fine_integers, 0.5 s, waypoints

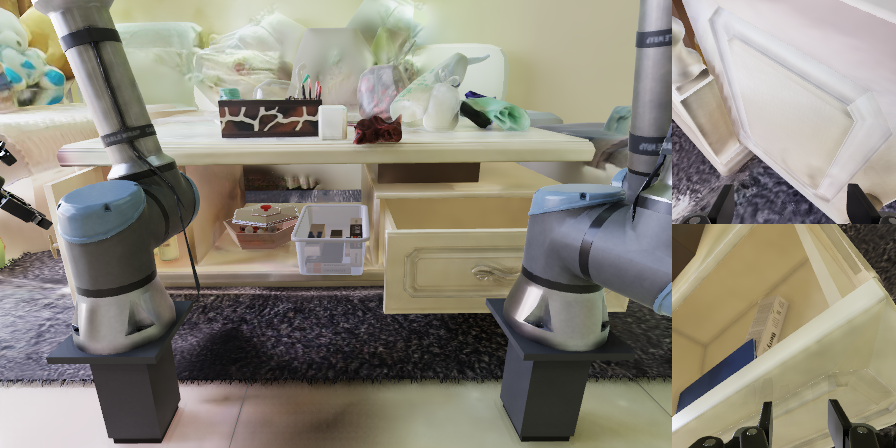R 192 -561 172, 77 34 -53, -11 -75 -65, 41. L 320 689 197, 47 -48 -74, -72 -70 0, 76. Camera -570 -3 493, 94 1 -33, 0 -100 -1
19192,-56081,17238,-22738,5281,-10297,4085,32008,68874,19654,24871,-10497,9515,7639

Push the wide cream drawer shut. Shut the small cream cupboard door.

21784,-56090,17334,-22751,5277,-10290,4026,31577,65981,19675,25219,-9713,9912,7603
